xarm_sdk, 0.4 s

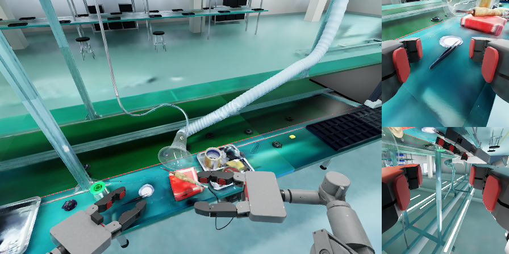R 513 -31 160, 10 99 -8, -99 10 1, 106. L 559 266 26, 80 -49 -35, -53 -84 -4, 106. Base. Camera 134 -1 789, 77 0 -63, 0 -100 -1
right.set_servo_cartesian([512.5, -30.8, 160.4, 175.1, 85.6, -100.6])
right.set_gripper_position(850)
left.set_servo_cartesian([559.4, 266.4, 26.3, -173.1, -69.6, -38.8])
left.set_gripper_position(850)
base.move(0.0, 0.0, 0.0)

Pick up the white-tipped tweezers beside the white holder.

right.set_servo_cartesian([512.5, -30.9, 160.4, 175.2, 85.5, -100.6])
left.set_servo_cartesian([560.3, 267.7, 26.7, -173.2, -69.5, -38.5])
left.set_gripper_position(794)
base.move(-0.1, 0.1, 0.0)
